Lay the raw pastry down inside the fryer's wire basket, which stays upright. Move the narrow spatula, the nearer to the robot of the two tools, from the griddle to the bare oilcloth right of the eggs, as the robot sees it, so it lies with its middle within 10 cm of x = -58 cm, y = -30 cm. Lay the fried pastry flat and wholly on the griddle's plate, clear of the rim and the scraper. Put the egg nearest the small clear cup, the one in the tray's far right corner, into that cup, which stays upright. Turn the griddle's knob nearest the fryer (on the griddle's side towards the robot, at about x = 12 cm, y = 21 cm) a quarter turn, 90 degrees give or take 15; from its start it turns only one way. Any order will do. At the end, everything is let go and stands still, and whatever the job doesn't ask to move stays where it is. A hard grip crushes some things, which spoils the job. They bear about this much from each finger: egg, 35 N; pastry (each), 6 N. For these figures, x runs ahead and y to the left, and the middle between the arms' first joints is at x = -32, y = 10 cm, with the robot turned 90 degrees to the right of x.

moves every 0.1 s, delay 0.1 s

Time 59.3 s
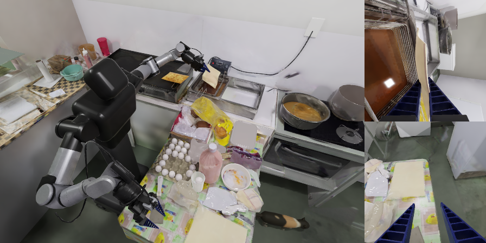C546 R475718313570562464454500411052e368693332 L550701575585545471536412470015e440680562

L503511504502500504500
L505523508504499509500
L507531506505499512500
L508532500506499512500
L505519499504500507500
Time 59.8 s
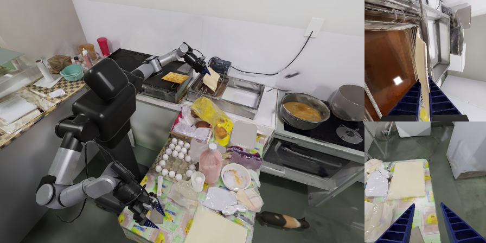C546 R475718313570562464454500411052e368693332 L552710577578556474547419466015e445677560

L504516498504500506500
L505518498504499507500
L505518497504499507500
L504511499502499504500
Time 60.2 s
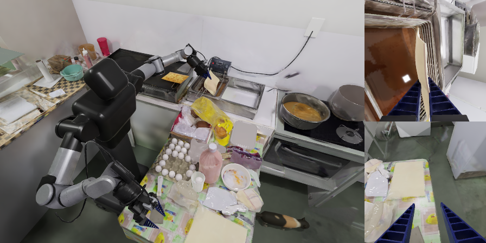C546 R475718313570562464454500411052e368693332 L554719576571567478556427461015e451675557

L503509500502500503500
L503509500502500504500
L502509499502499504500
L502506500502499503500
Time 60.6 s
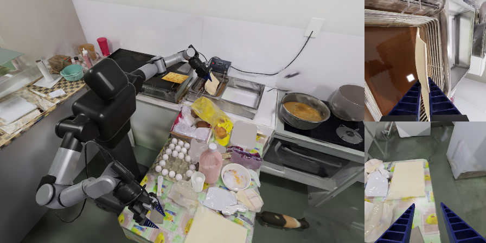C546 R475718313570562464454500411052e368693332 L555722575568570480560431460015e455675555

L502506500502500502500
L502505500502500502500
L501506500
L501506499501500502500
